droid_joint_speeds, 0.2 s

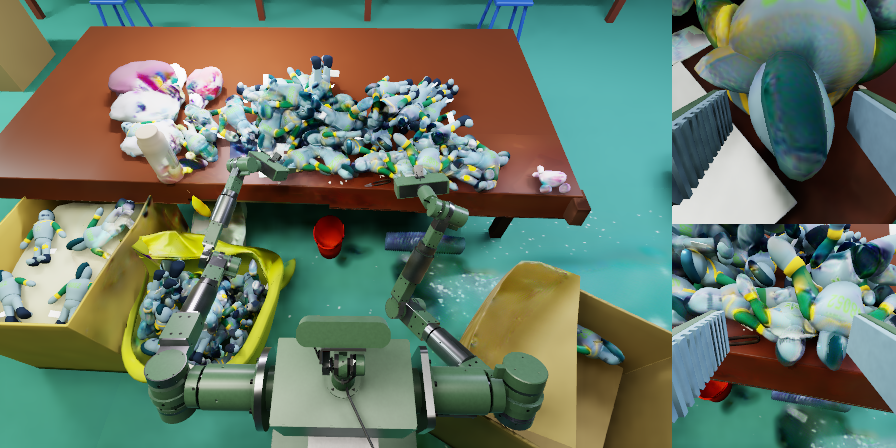R joints 150 -118 -70 -98 -24 87 -27, 679 -229 471, 88 3 -48, 8 -99 7, 70. L joints -153 -89 111 -43 -44 58 31, 871 234 307, 60 -50 -63, -64 -77 -1, 67. Camera -156 -5 1384, 57 3 -82, 2 -100 -2

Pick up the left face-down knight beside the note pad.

[0.00, 0.00, 0.00, 0.00, 0.00, 0.00, 0.00, 0.18, -0.06, -0.05, 0.00, 0.17, -0.01, -0.08, 0.06, 0.68]
